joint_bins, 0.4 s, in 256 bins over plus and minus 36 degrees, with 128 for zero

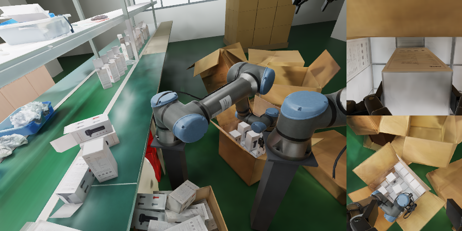R joints -72 -54 -111 -76 82 15, 376 -311 1176, 51 1 -86, 0 -100 -1, 88. L joints -131 -176 -72 -17 89 97, 430 -305 320, 5 -6 -100, -65 75 -8, 74. Camera -566 5 1314, 76 29 -59, 26 -96 -13

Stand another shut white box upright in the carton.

128 128 128 128 128 128 255 128 127 132 123 129 128 255
